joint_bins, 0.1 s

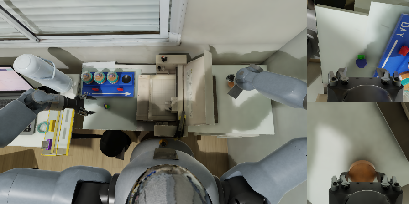R joints -121 -43 48 99 -12 -1 -34, 486 -409 20, 28 -20 -94, 58 81 0, 64. L joints 82 21 -9 -98 128 17 -47, 333 369 79, 10 -57 -82, 99 17 1, 72. Camera 145 9 1002, 22 5 -97, 1 -100 -5

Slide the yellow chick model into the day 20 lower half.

128 128 128 128 128 128 128 57 130 127 126 128 129 127 129 176
